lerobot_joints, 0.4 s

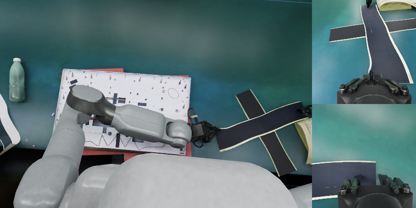R joints 37 19 -128 56 79 -13 -38, 399 -657 14, 19 9 -98, 40 -92 0, 45. L joints 12 -81 79 -92 -62 23 -26, 264 -269 12, 22 -70 -68, -95 -30 0, 9. Camera 115 -2 1073, 22 2 -97, 9 -100 0
{"right_j1.pos": 36.8, "right_j2.pos": 18.9, "right_j3.pos": -128.4, "right_j4.pos": 56.2, "right_j5.pos": 79.1, "right_j6.pos": -12.8, "right_j7.pos": -38.4, "right_grip.pos": 50, "left_j1.pos": 11.8, "left_j2.pos": -80.9, "left_j3.pos": 79.4, "left_j4.pos": -91.5, "left_j5.pos": -62.5, "left_j6.pos": 23.2, "left_j7.pos": -26.5, "left_grip.pos": 10}

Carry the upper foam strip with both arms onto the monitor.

{"right_j1.pos": 36.8, "right_j2.pos": 18.9, "right_j3.pos": -128.4, "right_j4.pos": 56.1, "right_j5.pos": 79.3, "right_j6.pos": -12.8, "right_j7.pos": -38.5, "right_grip.pos": 0, "left_j1.pos": 11.8, "left_j2.pos": -80.9, "left_j3.pos": 79.4, "left_j4.pos": -91.5, "left_j5.pos": -62.5, "left_j6.pos": 23.2, "left_j7.pos": -26.5, "left_grip.pos": 0}
